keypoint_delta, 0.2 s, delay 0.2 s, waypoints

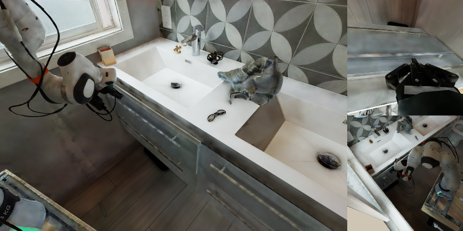R -314 536 705, 19 86 47, -79 -15 59, 1. Camera 447, -4 70 71, 100 5 0

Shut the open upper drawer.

R519497518502499502509501497
